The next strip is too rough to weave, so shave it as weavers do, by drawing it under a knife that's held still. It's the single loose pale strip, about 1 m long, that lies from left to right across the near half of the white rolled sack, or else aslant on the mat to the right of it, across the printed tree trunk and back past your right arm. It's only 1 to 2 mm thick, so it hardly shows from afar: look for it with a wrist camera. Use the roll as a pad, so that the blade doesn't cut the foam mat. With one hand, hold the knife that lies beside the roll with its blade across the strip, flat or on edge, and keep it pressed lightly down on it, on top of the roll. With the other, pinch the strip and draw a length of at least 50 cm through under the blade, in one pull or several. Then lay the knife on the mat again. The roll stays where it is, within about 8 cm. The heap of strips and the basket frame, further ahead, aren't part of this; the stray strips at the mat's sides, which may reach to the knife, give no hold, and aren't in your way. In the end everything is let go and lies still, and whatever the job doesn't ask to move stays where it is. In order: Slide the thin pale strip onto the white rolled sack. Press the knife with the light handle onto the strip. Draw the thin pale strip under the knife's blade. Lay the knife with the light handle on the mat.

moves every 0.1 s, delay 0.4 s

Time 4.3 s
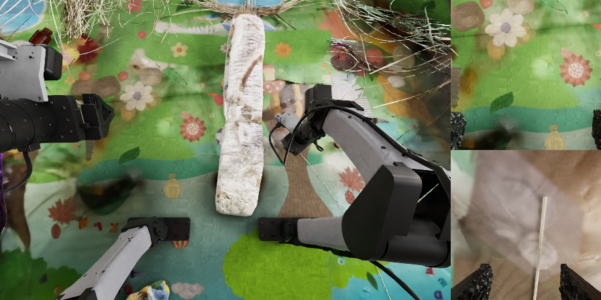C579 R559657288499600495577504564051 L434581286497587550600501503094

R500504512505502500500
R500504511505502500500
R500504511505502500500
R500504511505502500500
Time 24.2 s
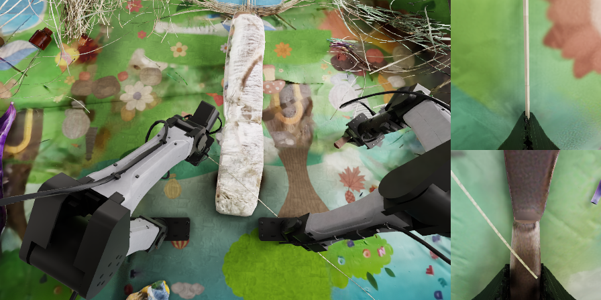C579 R610658292502600499559499420021 L478659279498600501556501583001

R438437471499479495490 L498468506500506500500
R427459462497480495490 L497472503498505500500
R425480455495482496490 L497478500498504500500
R430486457495485495490 L497481499498503500500
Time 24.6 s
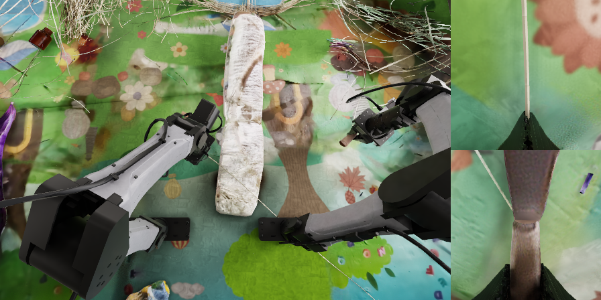C579 R608647293502600500565499424021 L479657280498600501560500580001

R434485462498487494490 L498484499
R436483465500489493490 L499485500
R436484464500490494490 L500485501
R438485462499492494490 L500486501
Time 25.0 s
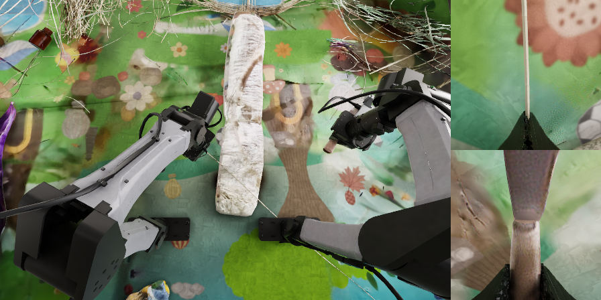C579 R583636285503600499581497441021 L479652282498600502564500577001

R440488458499493494490 L500486501
R443489454499494493490 L500488502
R449489449500494493490 L500493499
R454489448500495493490 L500498498
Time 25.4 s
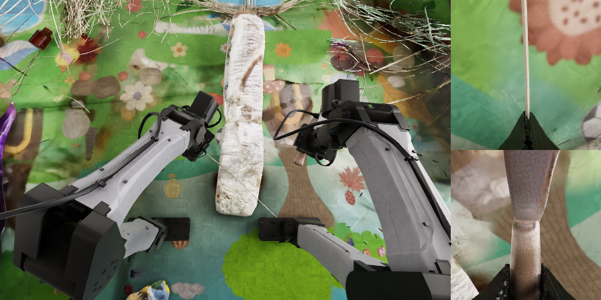C579 R557634277506600499591495458021 L478651281498600501565501576001

R465491447501496493490 L500500497
R472492448501496493490
R480493446501496493490
R484493446501496494490
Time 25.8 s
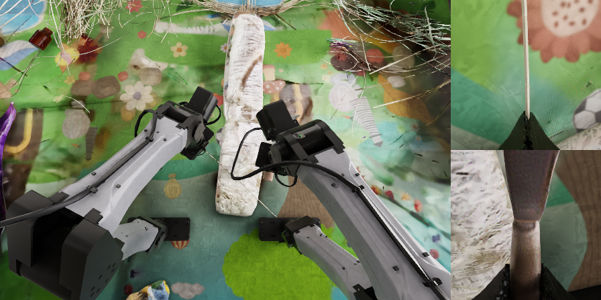C579 R532634265508600499596492474021 L478648282498600502565500576001

R487495445501497494490
R488496444501497495490
R492502451501498495490
R496509458500499495490
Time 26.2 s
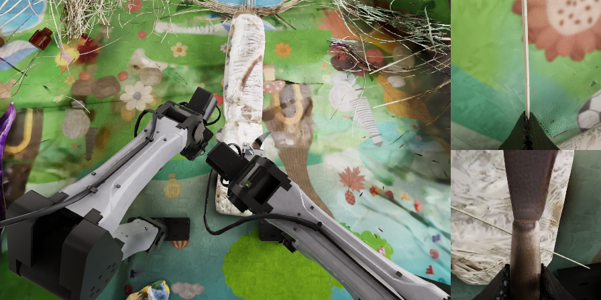C579 R517634249512599499599488488021 L478648282498600501565501576001

R501514471500500495490
R500516480501500497490
R498511489
R497507493
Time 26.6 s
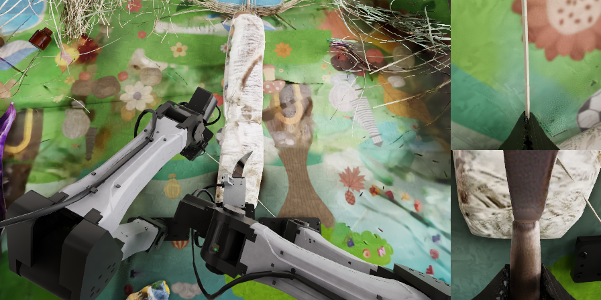C579 R508635232514599501599486499021 L478648282498600501565501576001

R498502497
hold
R502498500
R504498501
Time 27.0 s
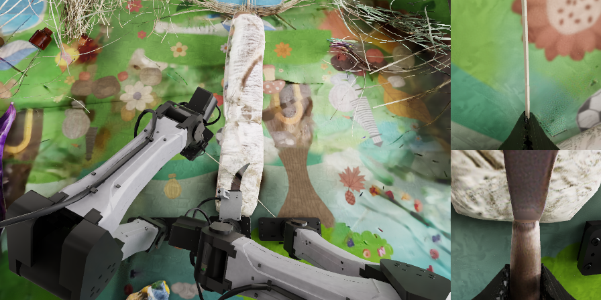C579 R507640225518598500598482501021 L478648282498600501565501576001

R504498501
R504498501
R503497501
R503497502
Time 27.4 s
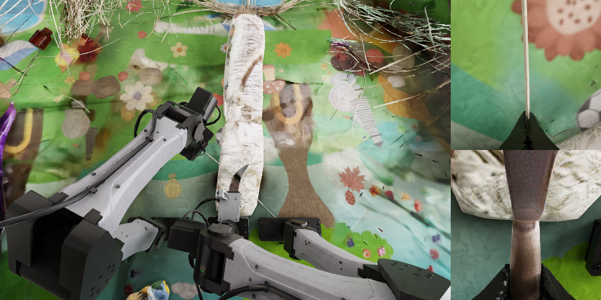C579 R506641224517599500599483499021 L478648282498600501565501576001

R503497502
R503497502
R503498502
R503498502
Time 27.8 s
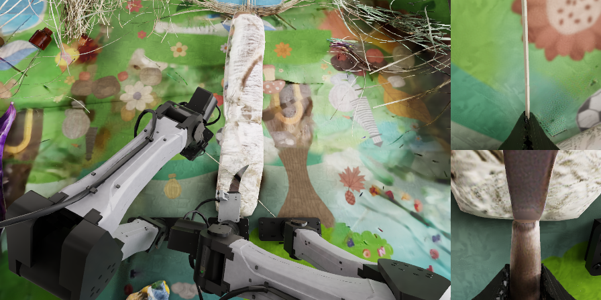C579 R506641224517599500599483499021 L478648282498600501565501576001

R503498501
R503499501
R502499500
hold
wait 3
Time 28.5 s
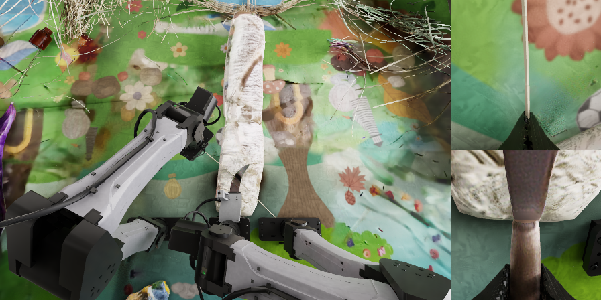C579 R507641224518598501598482499021 L478648282498600501565501576001

R501493506
R503487512500501501490
R511477530500503502490
R516469547501505504490
R524474561501505505490
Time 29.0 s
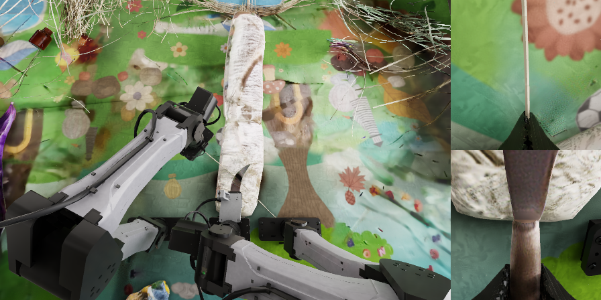C579 R507641224518598501598482499021 L478648282498600501565501576001

R530483566501502504490
R537494566501500503490
R538498565501498504490
R544502559502497505490
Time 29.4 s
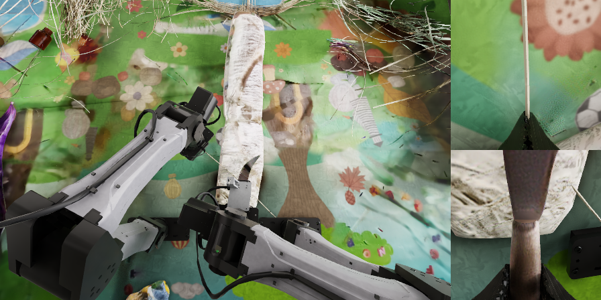C579 R512635234516599500598485490021 L478648282498600501565500576001

R547505557503497507490
R552510552505496507490
R556514549506496507490
R558523544506496507490
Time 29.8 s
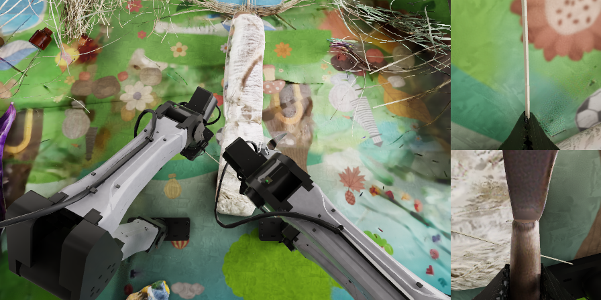C579 R529633253514599496596486476021 L478648282498600501565500576001

R558531542505496507490
R538544535506496507490
R518553531508496507490
R502548527509495506490
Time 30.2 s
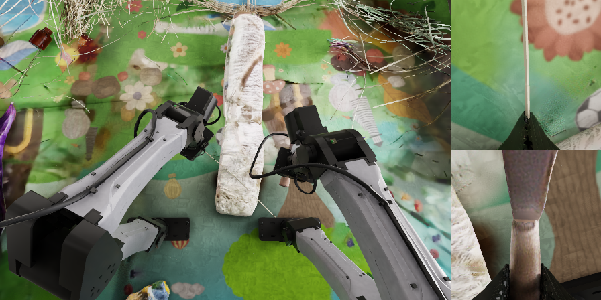C579 R550634263509599495594490467021 L478648282498600501565500576001

R498539528511497506490
R498525531512498505490
R498518528511499504490
R498513524509499504490
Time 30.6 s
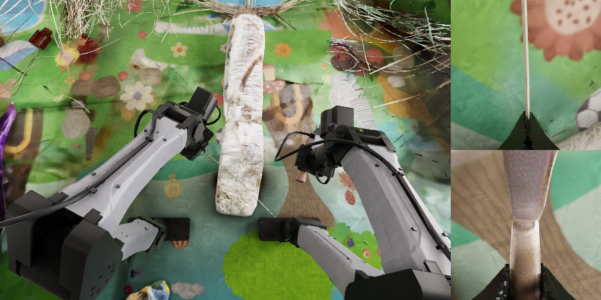C579 R564647265506599491593491465021 L478648282498600501565500576001

R498512520508500504490
R498510517507500504490
R498509516506500504490
R497507516506500504534
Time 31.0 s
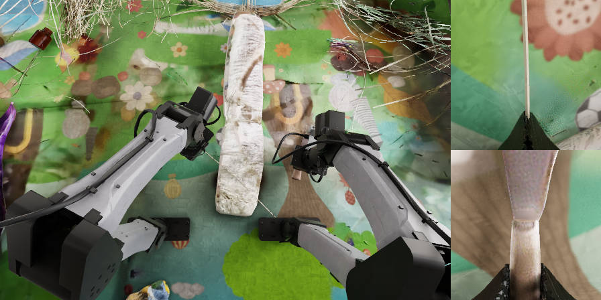C579 R564654268505600494594494466021 L478648282498600501565500576001

R497507516506499504534
R497507516505499504526
R497507515505499504500
R498506513505500503500
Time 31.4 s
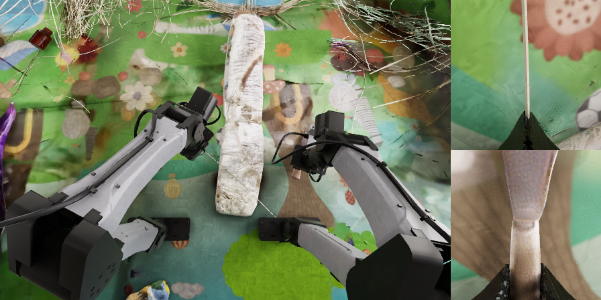C579 R564655269505600496594494466024 L478648282498600501565500576001

R499503511504500502500
R499494508503500501500
R499487503
R501469502
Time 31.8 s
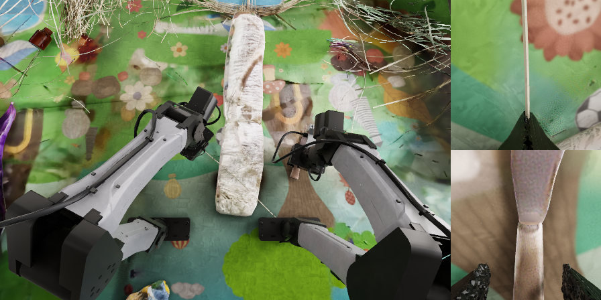C579 R564656270503600497594496466054 L478648282498600501565500576001

R502451501
R514439495501505500500
R525437485499510500500
R545455469496521500500
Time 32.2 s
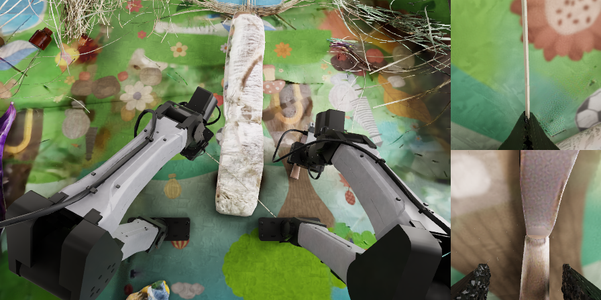C579 R564656272501600500594499466054 L478648282498600501565500576001

R557472459494527501500
R564485454494531502500
R565488457496531501500
R562488457497531501500
